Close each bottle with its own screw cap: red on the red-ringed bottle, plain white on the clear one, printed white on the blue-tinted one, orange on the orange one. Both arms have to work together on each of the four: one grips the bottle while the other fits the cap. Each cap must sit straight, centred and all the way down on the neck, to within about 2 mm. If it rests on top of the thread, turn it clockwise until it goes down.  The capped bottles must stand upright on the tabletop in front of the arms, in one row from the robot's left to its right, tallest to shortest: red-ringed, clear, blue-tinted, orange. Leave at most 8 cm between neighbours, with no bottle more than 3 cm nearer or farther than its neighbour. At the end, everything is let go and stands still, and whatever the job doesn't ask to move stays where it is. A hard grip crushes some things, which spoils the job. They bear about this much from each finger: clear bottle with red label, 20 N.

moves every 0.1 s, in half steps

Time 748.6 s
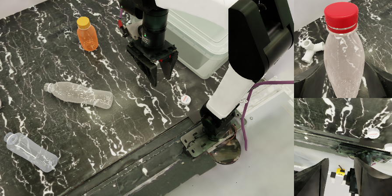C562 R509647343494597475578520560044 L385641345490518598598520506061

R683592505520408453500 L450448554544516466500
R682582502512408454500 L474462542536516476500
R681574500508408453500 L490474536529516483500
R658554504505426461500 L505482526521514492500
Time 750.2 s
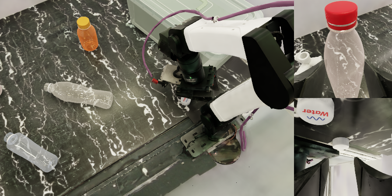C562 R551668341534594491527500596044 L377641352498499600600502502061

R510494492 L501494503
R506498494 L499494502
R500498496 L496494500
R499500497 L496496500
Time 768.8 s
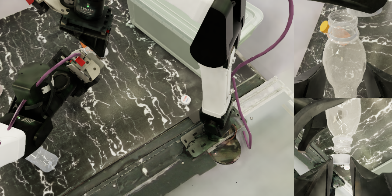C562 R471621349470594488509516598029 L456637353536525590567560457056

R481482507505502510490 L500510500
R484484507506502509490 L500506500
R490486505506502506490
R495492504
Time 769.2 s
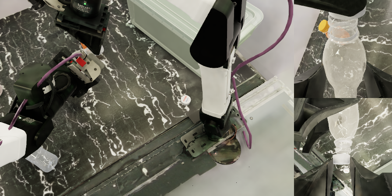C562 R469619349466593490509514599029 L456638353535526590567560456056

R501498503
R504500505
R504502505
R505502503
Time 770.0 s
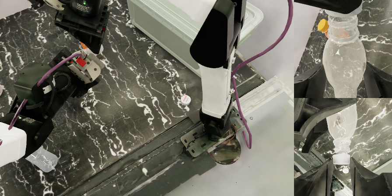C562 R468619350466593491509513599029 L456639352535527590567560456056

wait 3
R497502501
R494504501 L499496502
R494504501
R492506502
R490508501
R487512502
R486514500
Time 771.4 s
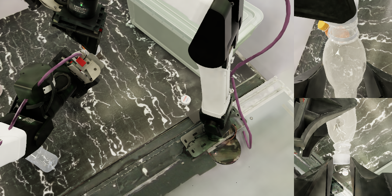C562 R466620350465593492509512599029 L455639352534527590567560456056

R487522499 L503496502
R488518500 L503494502
R488514497 L503494502
R489514495 L502496501
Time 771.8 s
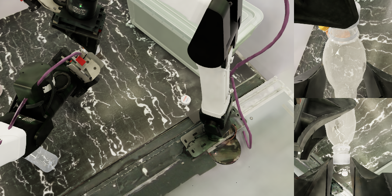C562 R466621350465593493510511599029 L455638353534527590567560457056

R492514495
R494514494
R496510495
R496508495 L503496499
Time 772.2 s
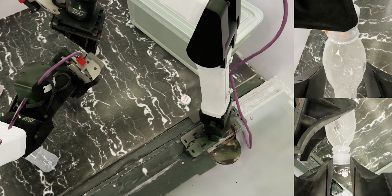C562 R465622350466594492510512599029 L455639353534528590567560456056

R495504497 L503494502
R496504495 L503492502
R496502495 L503492502
R498500496 L504490500
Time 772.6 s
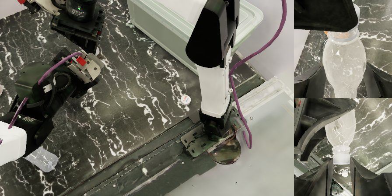C562 R465622350466594492510512599029 L455640353534529590567560456056

R498500496 L504490500
R498500496 L504490500
R498500496 L503490502
R498500496 L503490502
R498500496 L503490502
L503490502
L503490502
R496504500486514500504 L503490502
R494506501473530498500 L503490502
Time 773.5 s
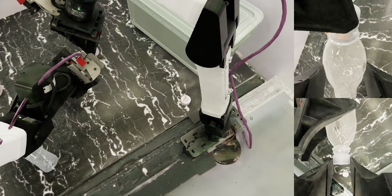C562 R465623350466594491512514598029 L455640352534529590567560456056

R492510505447556495500 L503490502
R493510507426578494500 L505488503
R496504507412594495500 L508482503506502499490
R500500504407602494500 L510476504508504498490
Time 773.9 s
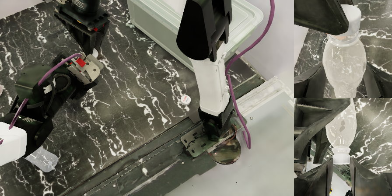C562 R465625351462588473545544578029 L454641352533530590567559456056

R502498501405604493500 L508478503507504497490
R503500502406604491500 L506482501
R503496502409602491500 L506482501
R503490502412602490500 L504476505508500498490
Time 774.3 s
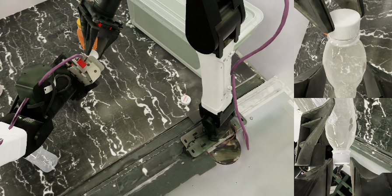C562 R466628351446572457573566517029 L455642352535531589566559454056

R502488501412602490500 L503474507508500498490
R500488500412602490500 L501474506508498498490
R499486502424588490500 L501476506508498498490
R499484506434574489500 L499476506508498498490
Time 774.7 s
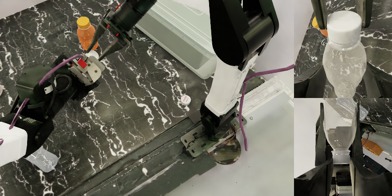C562 R468628349427556460569559457029 L456641352535530589566559454056

R496484510457548490500 L497478505508498498490
R496492514474532489500 L498484503
R499500516489520488500 L497492501
R504510517495516485500 L503504499
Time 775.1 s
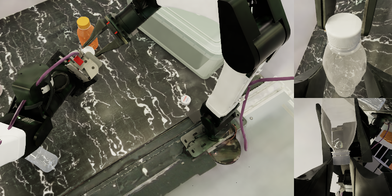C562 R466624349422548461562552441029 L454638353534525591569560458056

R508516514500514486500 L505510496495504504490
R508516514501512484500 L507510497495504504490
R508516514502512485500 L507512497495504504490
R509516512504510486500 L507512497495504504490
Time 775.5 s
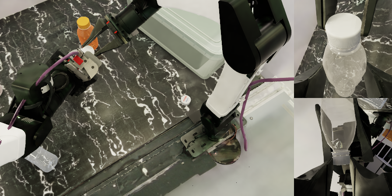C562 R466624349421548461561551439029 L454637353533524591569560459056

R509516512504508486500 L507512497495504504490
R507518511503506488500 L506514494493504503490
R506518509502504489500 L506514494495504504490
R503516507504504490500 L503512495
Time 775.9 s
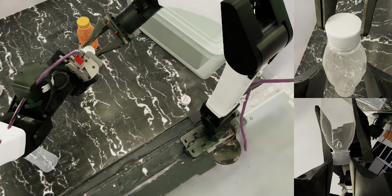C562 R466624349422550462561549438029 L455638353534526591568560458056

R503512507504502493500 L502510497
R500510507505502496500 L501506498
R500506507
R499504506
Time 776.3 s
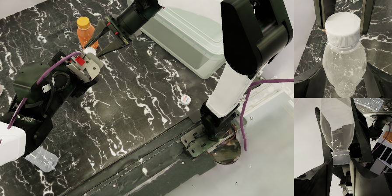C562 R467625349423552463562547437029 L455639353534527590567560456056

R499502506
R499502506
R499502506
R499502506
R497502505
R497502505
R497502505
R499502506
R499502506
R497500505
R497502505502500501515
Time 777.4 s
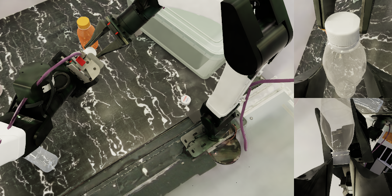C562 R467626349423553463562547437030 L455639353534527590566561456056

R497502505502500501515
R498500503503500502512
R496480491497494512500 L482526496488490500490
R493472484496492514500 L473530498486486500490
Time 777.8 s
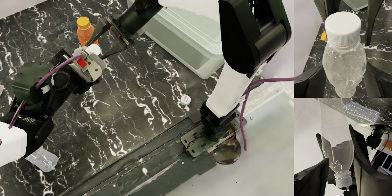C562 R468630353426559469562545436043 L459634353541520589565562456056

R495470481495490516500 L472534496485486502490
R494470482495490516500 L472536496485486502490
R494470482495490516500 L474534496485486502490
R494472482493492515500 L477534495485488502490
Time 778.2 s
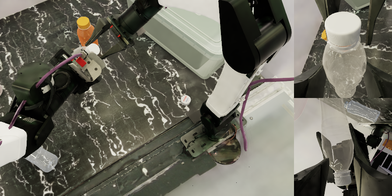C562 R468629352425558468562546436043 L458635353539521590566562457056

R503466483494492513500 L482532496486490503490
R512464489496494510500 L489528495489496503490
R534448498499496506500 L496520495492500502490
R554428503 L499512497
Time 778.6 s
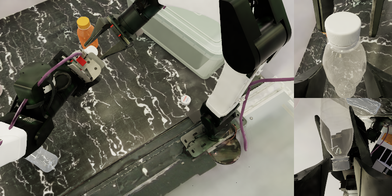C562 R469625350424554464563546438043 L456638353535526590567560456056

R580434500518492497500 L481506505501494494490
R600452487533484488500 L462500512506486487490
R607504465554468474500 L420496526513468471490
R607550456566456461500 L386494535519452458490
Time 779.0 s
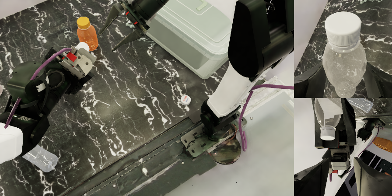C562 R479618351427560468567555451043 L449637355529522593575556464056

R614588460574446452500 L360498543522442445490
R623608473577440449500 L350502548525436440490
R633626479574432445500 L351504546526436439490
R641640486572428441500 L354500546529436438490
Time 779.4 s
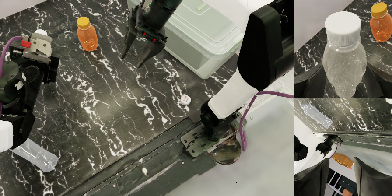C562 R493631346448582475585551491043 L425638361500510600593536497056

R647646495568422439500 L362496544531438439490
R652648505567420438500 L369486548533440443490
R653642515563418440500 L394492542531450451490
R652634524557418442500 L416510533526460462490
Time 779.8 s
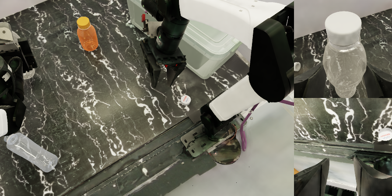C562 R513652342479596484590525536043 L405638367472503596595510528056

R633610521546432453500 L452526520518476476490
R610590516537448464500 L477534514511488486490
R578560515527468475500 L492524509509496494490
R555538513521482485500 L497512508509498496490
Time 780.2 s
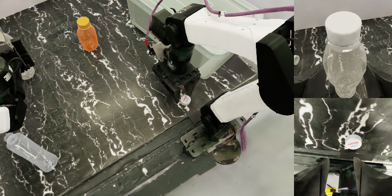C562 R527665340495600493580508560043 L401642369464502593593501536056

R534520517516492489500 L499506506507500500490
R527512514511498490500 L499508506
R524508510509500489500 L500512504
R524508508507502488500 L500514504
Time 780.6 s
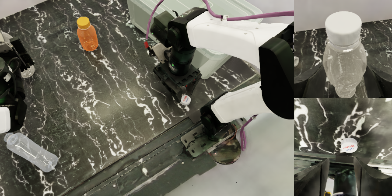C562 R527666341495600496578506563043 L400641369464500593593500536056

R525508506506502487500 L500514504
R523506505505502489500 L500514504
R521506504504502490500 L500514504
R515502502503502492500 L499506502
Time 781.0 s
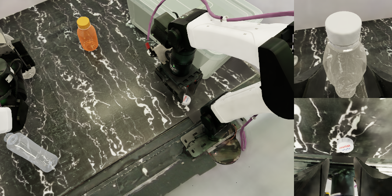C562 R529667342499600498578502563043 L400644369464500593593500536056

R511502502
R504500500
hold
hold
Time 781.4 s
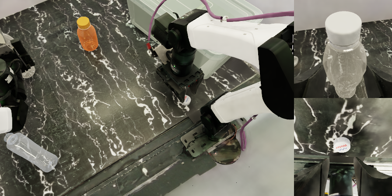C562 R530667342501600499578500562043 L400643369464499593593500536056

hold
hold
L500502500500500500526
L500502500500500500526
L500502500500500500522
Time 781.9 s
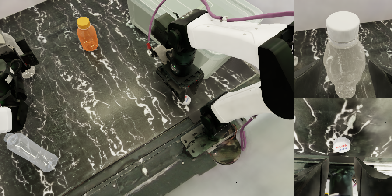C562 R530667342501600499578500562043 L400643369464499593593500536080

L500502500
hold
hold
hold
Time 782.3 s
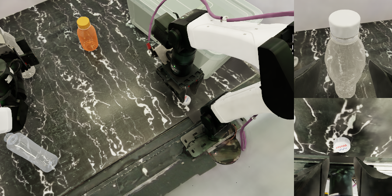C562 R530667342501600499578500562043 L400643369464499593593500536081

hold
hold
L505496492
L508488484
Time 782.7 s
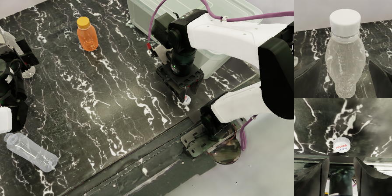C562 R530667342501600499578500562043 L400643369464499593593500536081

L515470465
L522452445
L529456438487502490500
L540468443478504479500
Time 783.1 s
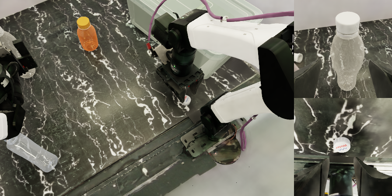C562 R530667342501600499578500562043 L401639364464500593593500536081

L537522452460504466500
L533580455442504457500
L532612449432502451500
L533610443429498444500
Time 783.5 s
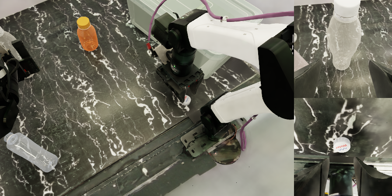C562 R530667342501600499578500562043 L405645358467527590593492537081

L534588422433494442500
L536566407434488440500
L535550387435480441500
L536540374433476442500
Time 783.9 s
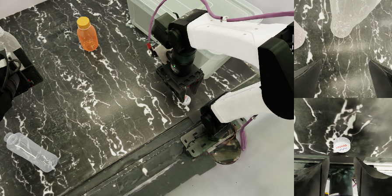C562 R530667342501600499578500562043 L410656348474560575587481545081

L539530354431470445500
L538520340428464446500
L539502327426460449500
L540486318426456452500
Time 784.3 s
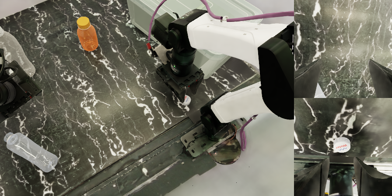C562 R530667342501600499578500562043 L414659330482585549574479564081

L541474313426452456500
L543468310425450461500
L537486335436458470500
L532504362447464476500
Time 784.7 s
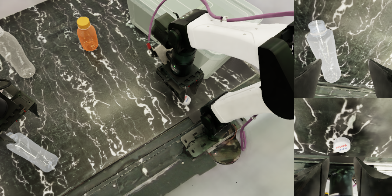C562 R530667342501600499578500562043 L418656310490597520557489582081

L522514401463476484500
L517520428474484489500
L510514445481490493500
L509506456486494496500
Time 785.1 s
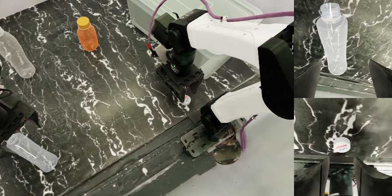C562 R530667342501600499578500562043 L420659304493599511551494586081

L507500462488494497500
L505500461488496497500
L505500461488496497500
L505500461488496497500
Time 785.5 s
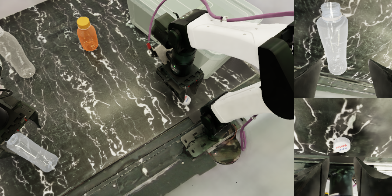C562 R530667342501600499578500562043 L420659304493599511550494587081

L505500465489496498500
L504498474492498497500
L502498485
L501500494
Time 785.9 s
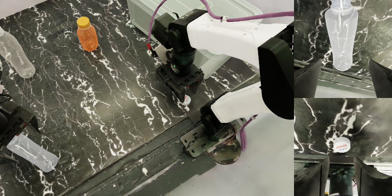C562 R530667342501600499578500562043 L421659300494600507549497587081

hold
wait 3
R500506500 L497512501
R500510500 L494522499500502500500
R500524500 L493546496
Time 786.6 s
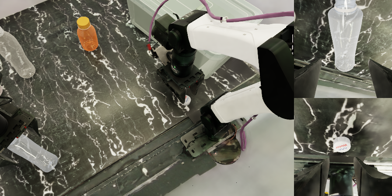C562 R531668342501600498578500562043 L420660298495600504548499588081

R497534501 L493562503501504498500
R494538506 L495566511503504499500
R491538511 L496564518504506498500
R489528514504500505500 L498552522506506499500
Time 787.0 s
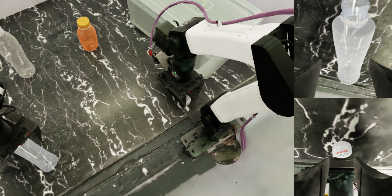C562 R532672340502600497578500562043 L420668296495600503547500588081

R489522514504500505500 L497540520504506500500
R490512513504500505500 L498524518504506500500
R491508511 L499516516504504500500
R492506509503500502493 L500512512502504501493
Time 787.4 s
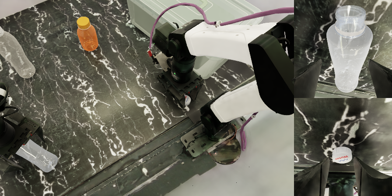C562 R531674341501600498578500562043 L420671298496600505548498588081

R493506507502500501493 L500512507500504500493
R494506506502500501486 L499510506500504500486
R496506507502500501486 L500510504500504500486
R497504505502500501486 L500510504500504500486
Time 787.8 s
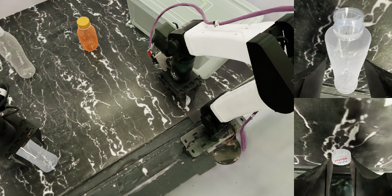C562 R531674342501600499578500562031 L420672298496600506548497588065

R498502503502500501486 L501506503500504500486
R496502502502500501493 L502504501500502500486
R498502503502500501493 L500500500500502500486
R498502503502500501493 L500500500500500500486
